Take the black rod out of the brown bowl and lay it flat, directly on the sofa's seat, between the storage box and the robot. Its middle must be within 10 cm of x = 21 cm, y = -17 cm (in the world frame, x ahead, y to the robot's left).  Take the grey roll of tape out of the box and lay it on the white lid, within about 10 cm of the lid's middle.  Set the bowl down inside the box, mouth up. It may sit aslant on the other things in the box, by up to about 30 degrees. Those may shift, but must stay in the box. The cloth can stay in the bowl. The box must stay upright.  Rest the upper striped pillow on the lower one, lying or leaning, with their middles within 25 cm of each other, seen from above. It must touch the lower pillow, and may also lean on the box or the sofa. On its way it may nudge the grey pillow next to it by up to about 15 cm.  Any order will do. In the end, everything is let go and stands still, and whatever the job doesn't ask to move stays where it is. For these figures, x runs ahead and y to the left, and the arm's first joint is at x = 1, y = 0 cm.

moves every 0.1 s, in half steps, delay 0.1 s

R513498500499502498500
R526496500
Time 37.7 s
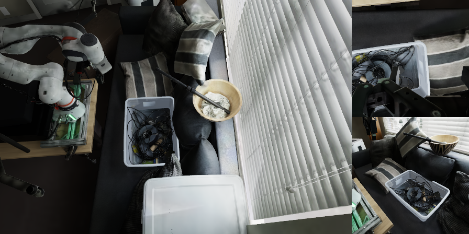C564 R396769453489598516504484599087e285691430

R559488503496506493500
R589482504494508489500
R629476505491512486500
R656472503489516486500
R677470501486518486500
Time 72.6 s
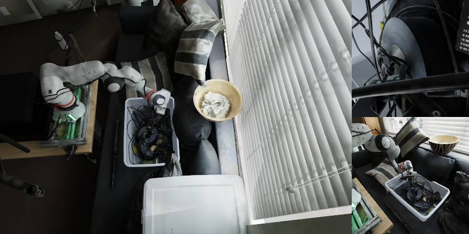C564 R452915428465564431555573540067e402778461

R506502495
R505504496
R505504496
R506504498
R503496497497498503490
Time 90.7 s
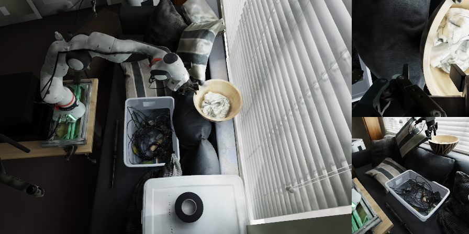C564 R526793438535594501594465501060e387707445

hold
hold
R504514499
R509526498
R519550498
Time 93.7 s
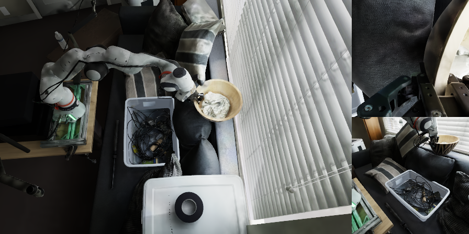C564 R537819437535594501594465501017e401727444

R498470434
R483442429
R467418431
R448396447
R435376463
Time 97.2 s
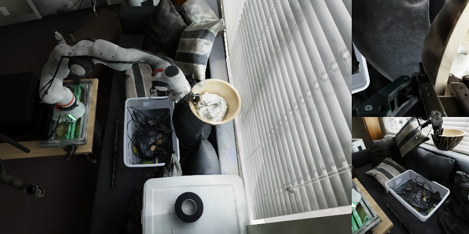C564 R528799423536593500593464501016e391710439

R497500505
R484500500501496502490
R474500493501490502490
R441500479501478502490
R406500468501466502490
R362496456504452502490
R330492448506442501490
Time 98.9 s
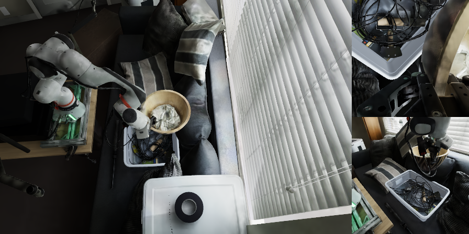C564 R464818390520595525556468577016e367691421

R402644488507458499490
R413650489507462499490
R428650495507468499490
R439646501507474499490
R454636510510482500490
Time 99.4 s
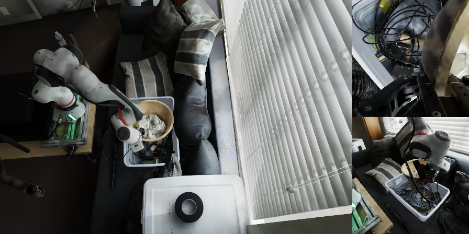C564 R447845383512595529534469589016e375699413

R469628515510488500490
R483618520510494500490
R489614522510496500490
R492612525510498500490
R490612526512500498490
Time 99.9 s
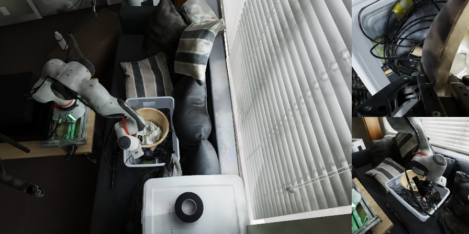C564 R442869381509595529527470591016e385712405

R489606527512502498490
R487598529512502498490
R489580527511502501490
R490564529511502501490
R491548530511502501490
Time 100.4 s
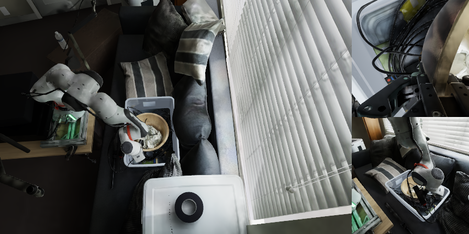C564 R442887380509595529526470592016e391726399

R491536533512502498490
R487524534510502500490
R482522535510502502490
R481522537510502502490
R481520537508504504490
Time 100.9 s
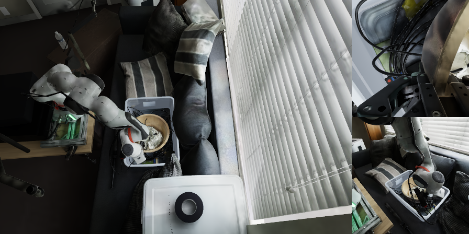C564 R443891379511595530525468591016e392730397

R478520536508504504490
R478520536508504504490
R478520533508502504490
R479516528507500505490
R481512521505498503490
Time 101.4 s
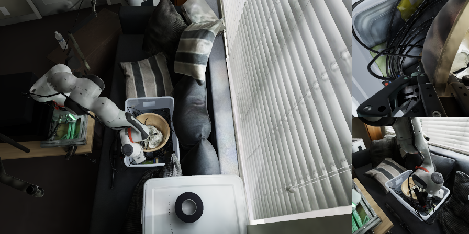C564 R443892382511594532528466590017e392731397

R484506516
R487504513
R487504513
R487504513
R489504512
R490504510
R490504510
R490504510
R490504510501498502532
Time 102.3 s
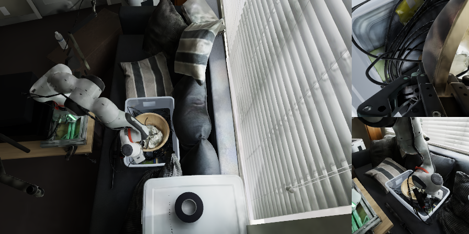C564 R442893383511594533528465590016e392731396

R490504510501498502532
R490504510501498502531
R497500505500498500521
R503494500500498500511
R506490495
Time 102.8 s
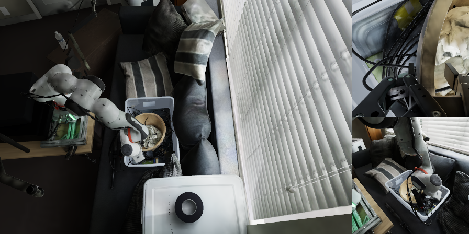C564 R440894385510593534527464589047e393732396

R504490492
R504490492
R502490493
R501492494
R499494496
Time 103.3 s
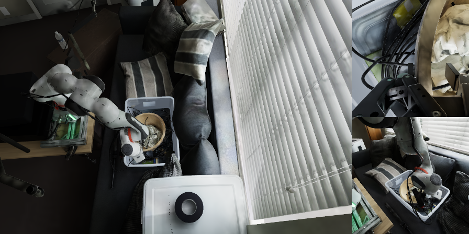C564 R441894384510593534527465590048e392732396

R496498498
R493500498
R493502498
R494502499
R494502499
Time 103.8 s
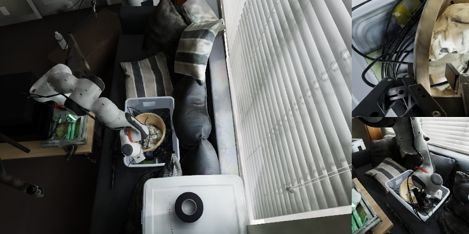C564 R441893384510593534527464589048e392731397

R496502498
R496502498
R496502498
hold
hold
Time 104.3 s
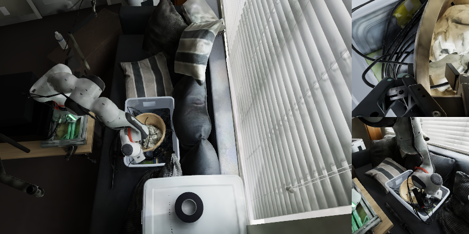C564 R441893384510594534526465590048e392731397

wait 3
R499488496
R498476491
R495446481
R492420475
R490386472
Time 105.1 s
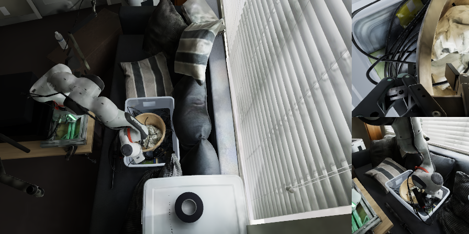C564 R440889382509594533526465590048e390727398

R488364473
R490346485
R490336498501502502500
R496356527506508508500
R504378551510512512500
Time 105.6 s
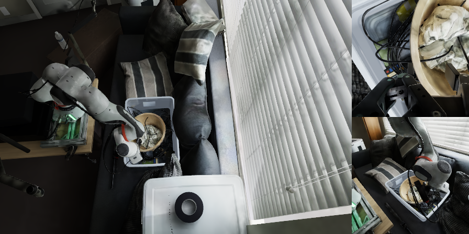C564 R440867377509593534527464589048e384713402

R516416591518522522504
R528446619524528532500
R540468646530536540507
R550480658534540544500
R560484663535544546507
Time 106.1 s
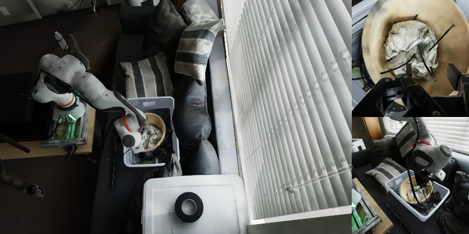C564 R443852397500588547547459578054e380704410

R571490664538546546500
R578494667540548545505
R582498668543550545500
R583498670543550545506
R585496671544550547500
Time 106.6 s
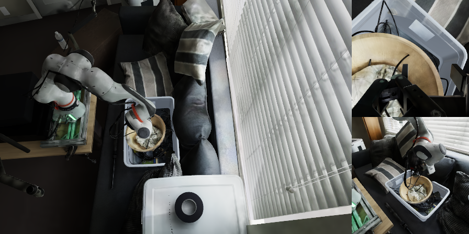C564 R452847432489571570580465548063e387709416

R587494672544550547506
R589492673544550547500
R590492675545552546506
R590490675545552546500
R589494673545552546506
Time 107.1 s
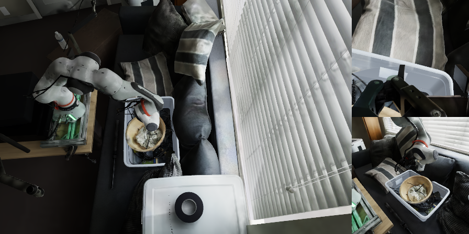C564 R462844462493551586597483518072e393717418

R590496672545552548500
R595510668545552548505
R602524665545552548500
R609550657542552548506
R614568650542554548500
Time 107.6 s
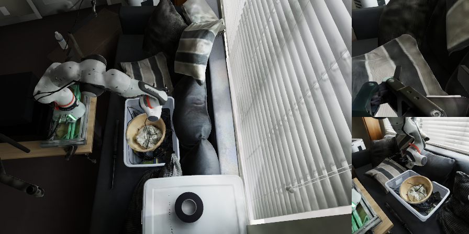C564 R473843495508526596598513488079e400728423

R619586641541552547506
R622598635541552547500
R618596615537548542500
R613592599533546537500
R596574566526538528500
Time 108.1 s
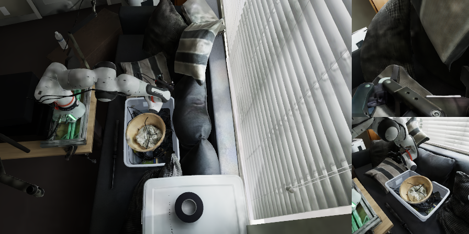C564 R486855523528509596585545471085e407750430

R583556541518530522500
R568536514511524514500
R557522497506518508500
R548514489504516505500
R541512487501514504500
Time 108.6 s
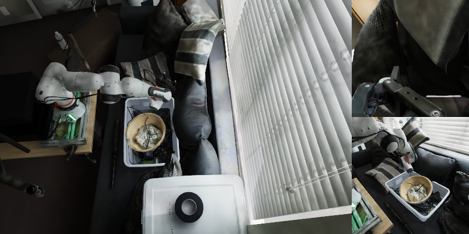C564 R493862532536503593577555468085e408765436

R535512489501512504500
R531512490501512504500
R525510492501510504500
R516508494501508502500
R507506496
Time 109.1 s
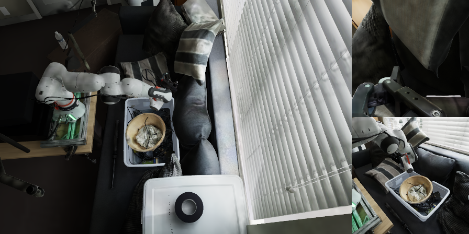C564 R497863531540504591574557465085e408766436

R503502497
hold
hold
R499496498
R499496498
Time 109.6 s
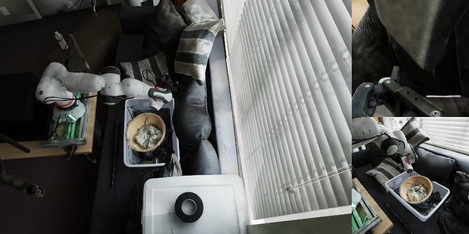C564 R498864531542503591574557464085e408768436

R499498498
R497498497
R497498497
R497498500
R497498500
R496498501
R496498501
R496498501
R496500498
R496498498
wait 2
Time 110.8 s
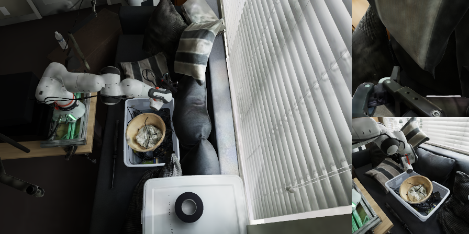C564 R498864530542503591574557464085e408768436

hold
hold
hold
hold
hold
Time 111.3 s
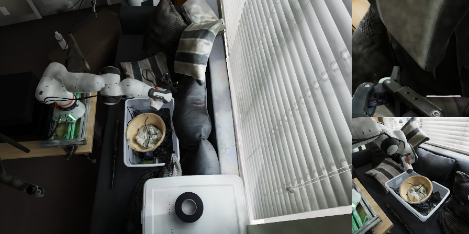C564 R498864530542503591574557464085e408767436

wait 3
R505506509499498496500
R508510519499498493500
R515520540499498483500
R520528559500498474500
R526536572500498469500
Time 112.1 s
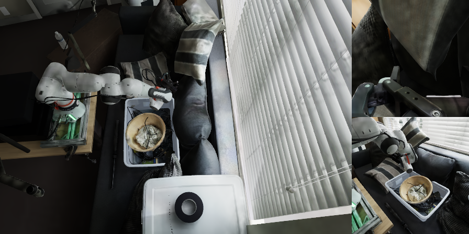C564 R498863532541503591576553464085e408768437

R528544578503498466500
R534530566504500471500
R538514552506500476500e469590570
R537496532506500485500e478558555
R538482521504500489500
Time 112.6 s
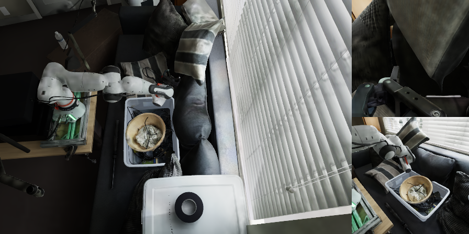C564 R501866544540498591584541464085e405779447

R528472515505496493500
R520468515507494496500
R510466512510490500500
R501464514510484500500
R497460515508480501500
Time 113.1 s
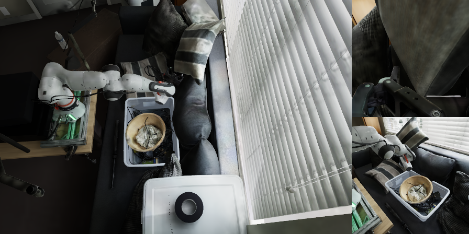C564 R506861546540494591586538465085e405780450

R493460516508478501500
R490460516508476501500
R488458517508476501500
R490464516507478502500e494506521
R490468516506480501500e494508521
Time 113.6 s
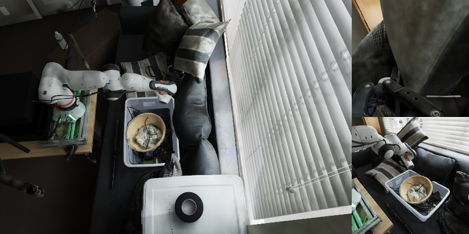C564 R507854548533489594588539474085e404780451

R490478513503486500500
R493484514504490502500
R493490511504492502460
R494494508504494502460
R494494508504494502460
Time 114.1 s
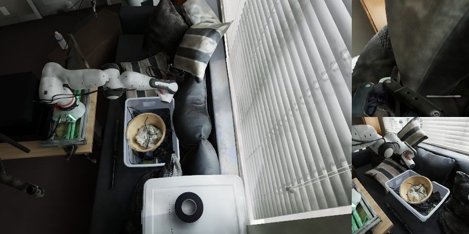C564 R506851548528489595589539478085e404780453

R494494508504494502490
R494496508503494500490
R496498508
R498498507
hold
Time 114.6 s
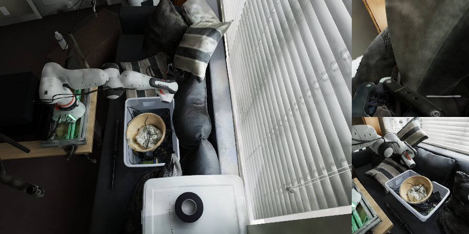C564 R505850549526488596589541481084e404780453

hold
R487496500506498501490
R476492499508496504490
R452486495518490509490
R433478491523488512490
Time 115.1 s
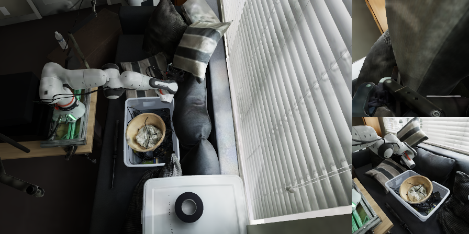C564 R504850550524486596589542484084e404781453

R421472483530488511490
R414474478535490510490
R413464479531494506490
R408456483527494501490
R411440493516496497490e521410469
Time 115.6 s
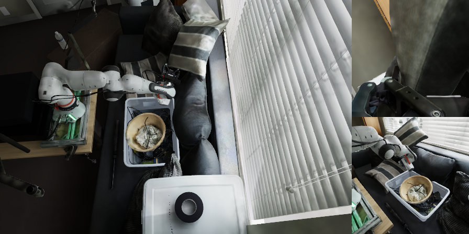C564 R494845547520468593588547497082e405780449

R416424499506496495490e523382471
R432422502501498494490
R451418497496502493490
R469432487496504493490
R477450485496504493490
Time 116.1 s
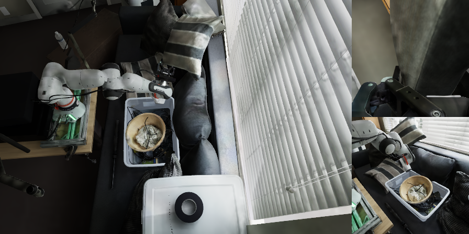C564 R483837548516463591588547504081e407772447

R482464484498506494490
R484474487498506494490
R484476490499506493490
R488474492499504493490
R488476495498502494490
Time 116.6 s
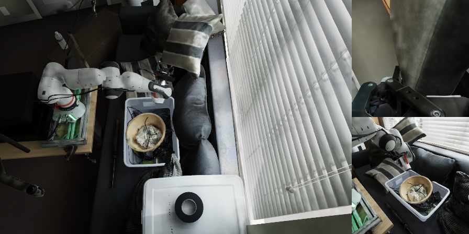C564 R483835547517463591589546502081e408767445

R486484499
R481496502
R481508505
R487514506
R495512504
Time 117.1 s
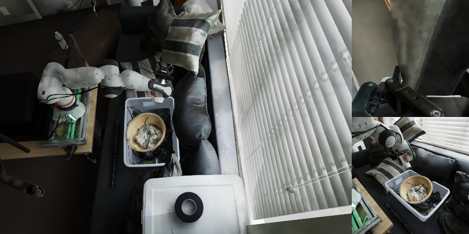C564 R481831546516464592590543501081e408762444

R503506503
R508502501
R508502501
R508502501
R507502502
R507504502
R505504503
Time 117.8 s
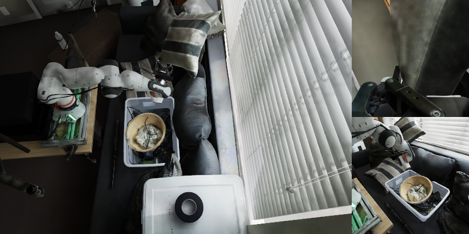C564 R481832546517464592590544501081e408762444

R503504503
R501506502
R498506501
R498504501
hold
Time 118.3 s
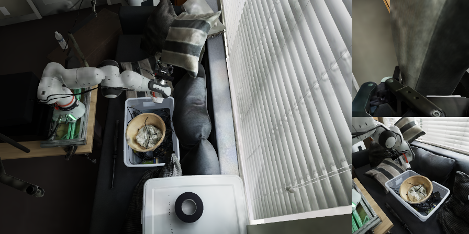C564 R481832546517464592590544500081e408763444

hold
hold
hold
hold
hold
hold
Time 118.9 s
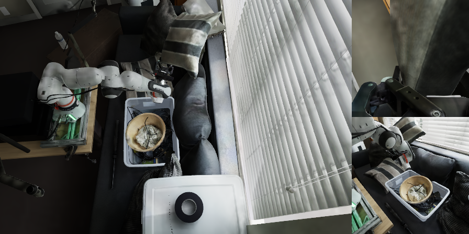C564 R481832546517464592590544501081e408763444

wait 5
R487498503502500499490
R475498508
R443494519506502501490
R414492527510504500490
R387490533511508501490
R375486534511512501490
R375490528509516508490
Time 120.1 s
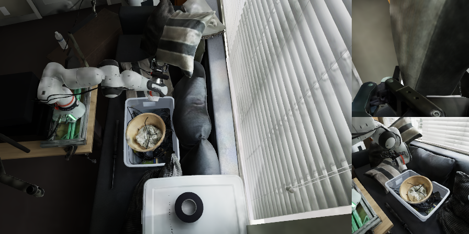C564 R470834552516460590589545504081e408763445

R374490521507518515490
R378498513505520522490
R377504508503522529490
R382512504501522533490
R386520503502520537490
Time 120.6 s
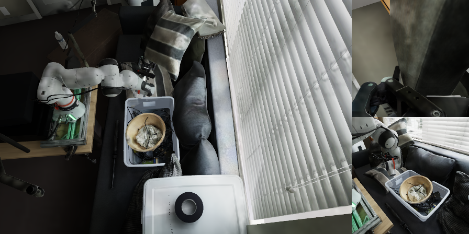C564 R447837559527458587583556501081e408761445

R403526499503518539490
R421534498506516542490
R441540494508514540490
R458544493510512541490
R470544491513510541490
